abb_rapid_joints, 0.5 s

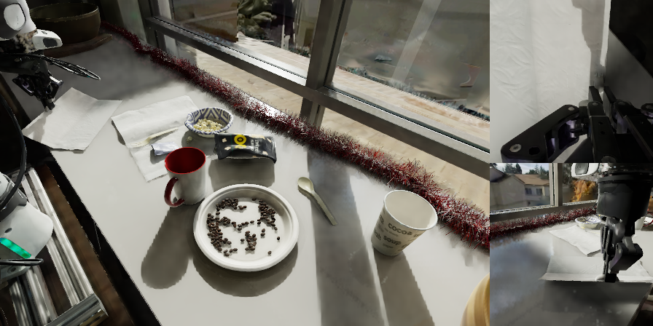R joints 29 2 33 -151 7 154 12, 391 -193 63, 6 7 -100, 70 71 9, 8. Camera -539 -140 485, 53 -51 -67, -68 -73 2
MoveAbsJ [29.0,1.9,33.0,-150.9,6.8,154.3,11.6], vmax, fine, tool0;
g_MoveTo 8.4;

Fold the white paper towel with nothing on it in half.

MoveAbsJ [27.2,-2.4,22.9,-147.1,45.7,137.5,-32.0], vmax, fine, tool0;
g_MoveTo 0.0;
